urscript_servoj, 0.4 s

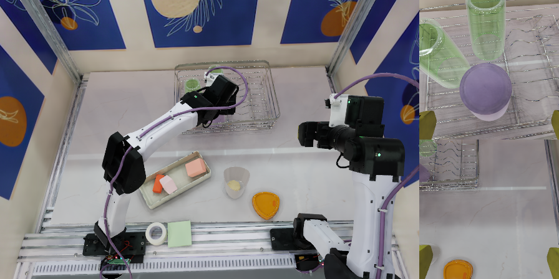R joints -5 56 87 -79 -3 -3, 214 -319 338, 66 -1 -75, -2 -100 0, 92. L joints -46 121 112 -42 -27 -30, 435 -36 200, 72 -9 -69, -10 -99 2, 92. Camera -169 -18 968, 50 0 -86, -2 -100 -2
servoj([-0.0944, 0.9799, 1.5266, -1.3830, -0.0509, -0.0482]) # right
rq_move(2) # right
servoj([-0.8102, 2.1032, 1.9522, -0.7289, -0.4755, -0.5165]) # left
rq_move(3) # left

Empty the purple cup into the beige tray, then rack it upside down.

rq_move(0) # right
servoj([-0.8854, 2.0230, 2.1020, -1.0160, -0.5327, -0.5798]) # left
rq_move(1) # left
